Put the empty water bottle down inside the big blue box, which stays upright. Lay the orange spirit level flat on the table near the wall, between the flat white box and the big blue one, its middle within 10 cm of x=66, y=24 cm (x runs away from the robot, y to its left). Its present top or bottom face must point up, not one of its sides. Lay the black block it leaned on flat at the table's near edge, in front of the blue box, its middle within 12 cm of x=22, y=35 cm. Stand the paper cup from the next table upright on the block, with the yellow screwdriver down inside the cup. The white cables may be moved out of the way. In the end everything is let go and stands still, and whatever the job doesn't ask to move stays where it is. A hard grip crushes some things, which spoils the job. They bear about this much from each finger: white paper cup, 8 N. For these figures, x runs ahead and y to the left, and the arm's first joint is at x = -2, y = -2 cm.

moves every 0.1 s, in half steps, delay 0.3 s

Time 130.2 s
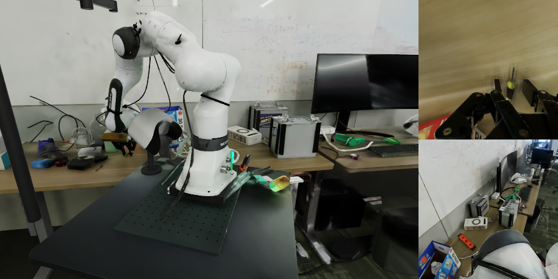C519 R384632557503596526401500512034e438488482

R505494497498498500488
R505494497498498500489
R505494497498498500489
R505494497
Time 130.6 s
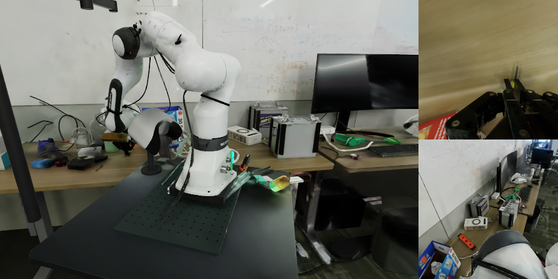C519 R384632557503596526401500512012e438488482

R505494497
R505494497
R505494497
R505494495
R503494494
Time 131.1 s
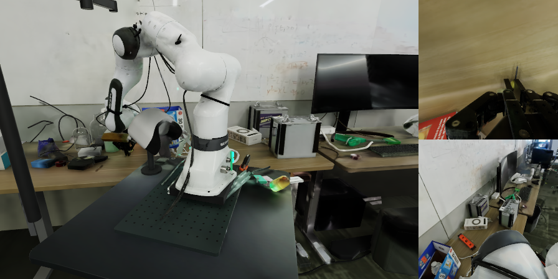C519 R384632558503596526401500511011e438488482

R501494492
R503496492
R503498492
R505500495
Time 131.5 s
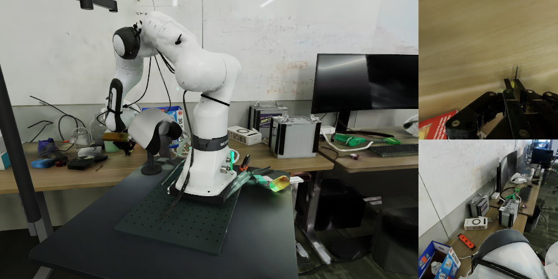C519 R384631558503596526401500511011e439488483

R505500497
hold
hold
hold
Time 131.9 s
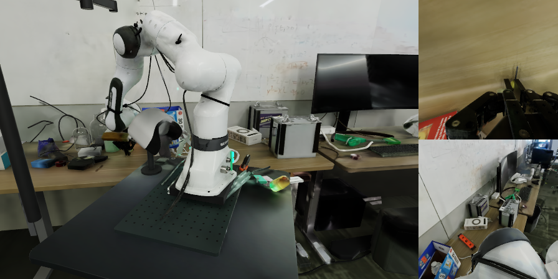C519 R384631557503597526401500511011e439487483

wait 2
R498494500498494500490
R496486497494490499490
R493468495486476498490
R489450492480466497490
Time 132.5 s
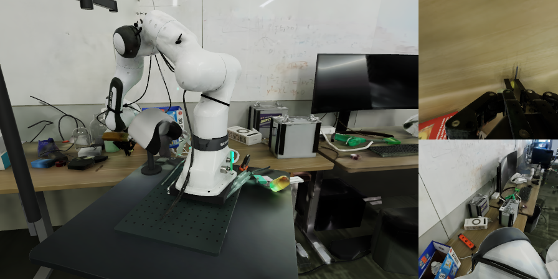C519 R385631557503597525401500511011e440487483

R489436492474458498490
R491428493472454498490
R497424492472454496490
R499424490473454492490
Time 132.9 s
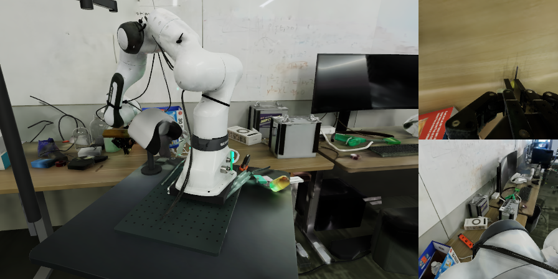C519 R383627555501598518400501498011e444484486

R510418485474456486490
R517412480476456481490
R527408477477458477490
R535406479477458475490
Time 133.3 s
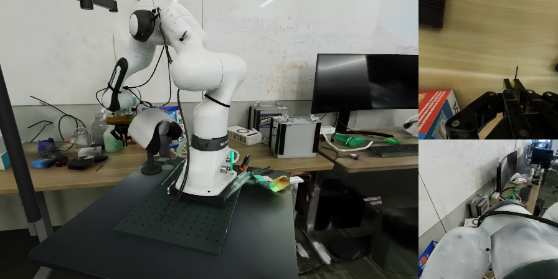C519 R384615553501600503403502474011e453476490

R545410480477460475490
R555414483477460475490
R562428486479462475490
R568438489481464475490
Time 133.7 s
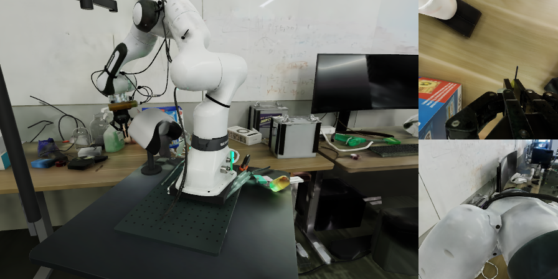C519 R389600547514599491413508451011e457470489

R574450492483464475490
R578458492485464476490
R584468493487464476490
R588474492487464476490
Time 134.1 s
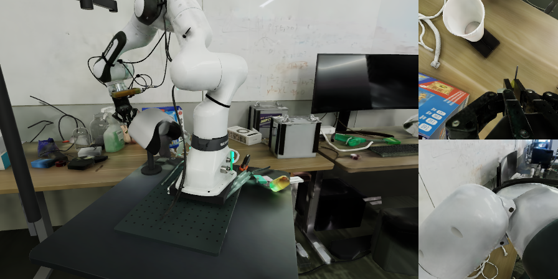C519 R398587542529594482426510433011e459464487

R594478491487462476490
R596478489487462476490
R596476489487462476490
R596474489487464476490
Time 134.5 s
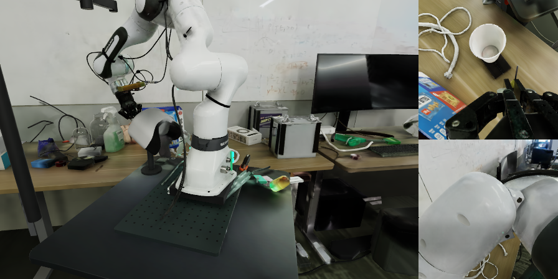C519 R410581538543588479442509419011e461462485

R596474489487462476490
R596474489487462476490
R596490489489464478490
R596506489489466480490
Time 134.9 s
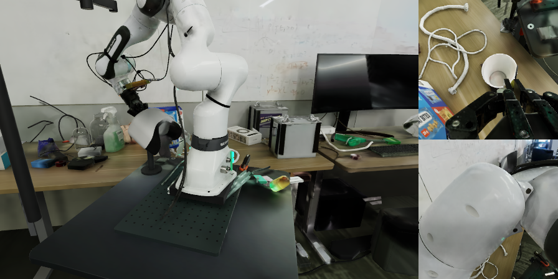C519 R424578534557580480460505408011e463458483

R584516491492472485490
R557546500497482490490
R529570510503490496490
R507592519506494501490
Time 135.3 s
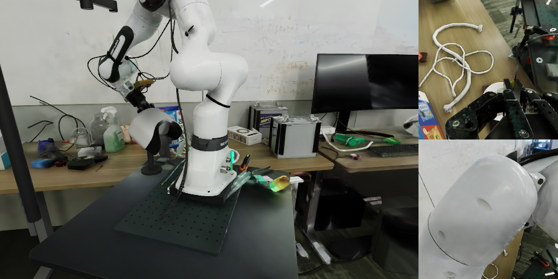C519 R438576530569571483478499403011e465455481

R493606525508496503490
R488606529510498503490
R484598530512500502490
R481584534512502502490
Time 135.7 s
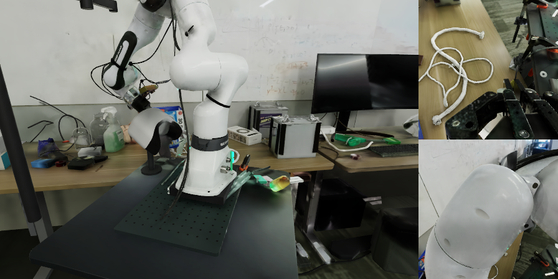C519 R444582527573567485483496401011e465456482

R479572535514502502490
R476562539514502504490
R478554539514502504490
R479550537514502502490
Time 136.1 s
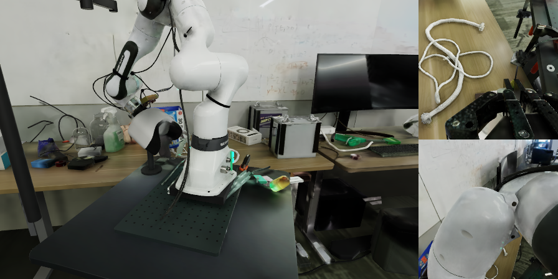C519 R445593526573567485485494401011e463461486

R481548538514502502490
R481550538514502502490
R481550538514502502490
R481546536514502502490
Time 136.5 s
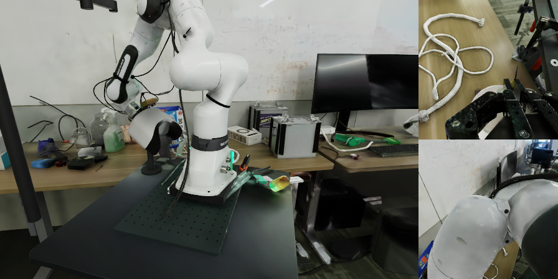C519 R444597526573567485485494401011e461464488

R481540536514502502490
R483534536514502502490
R483532536514502502490
R483530536514502502490
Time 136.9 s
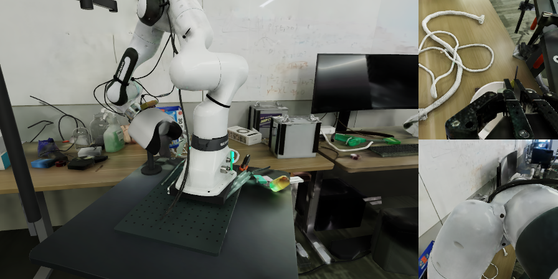C519 R444599526572567484484494401011e461466489

R485530534514502502514
R488526529512500502509
R492520517508500499509
R493510507
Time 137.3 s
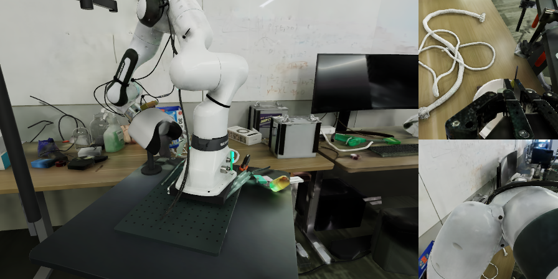C519 R443601528572568485484496401011e460467489

R495502503
hold
R502494500
R504494499
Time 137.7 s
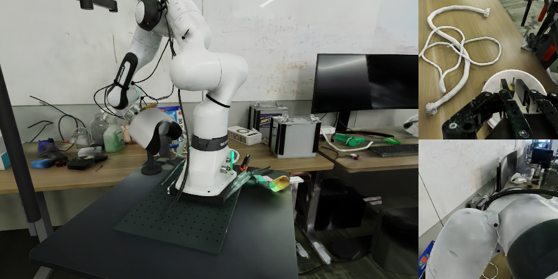C519 R442604530572568488484500401020e459469490

R505494497
R505494497
R505494497
R505494497
R505494497
R505494497
R505494497
R505494497
R505494497
R505496497
R505496497
R503498496
hold
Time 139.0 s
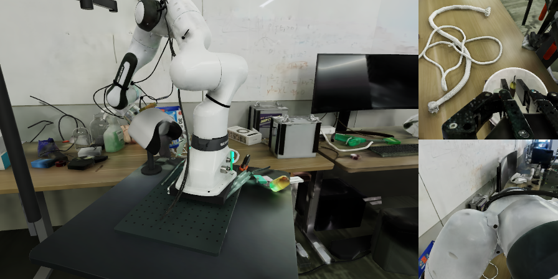C519 R441604531572568488484501401020e458470490

hold
hold
hold
R484464502
